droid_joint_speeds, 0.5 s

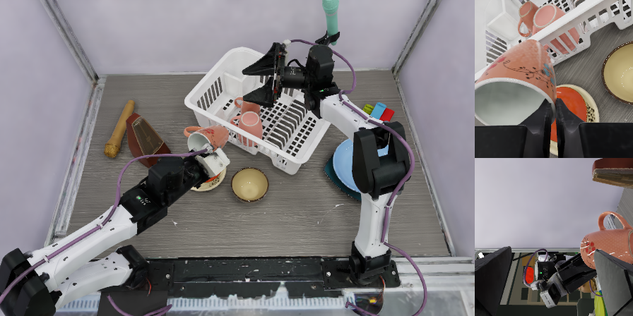R joints 15 116 89 28 -67 94, 425 -10 296, 12 99 1, -5 2 -100, 89. L joints -43 55 34 3 -5 29, 267 94 192, 75 -59 -32, -66 -58 -48, 5. Camera -166 8 944, 50 2 -87, -1 -100 -2

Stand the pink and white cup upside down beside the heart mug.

[0.00, 0.00, -0.01, 0.01, 0.00, 0.00, 0.00, -0.06, 0.21, 0.00, 0.72, -0.02, 0.16, 1.00]
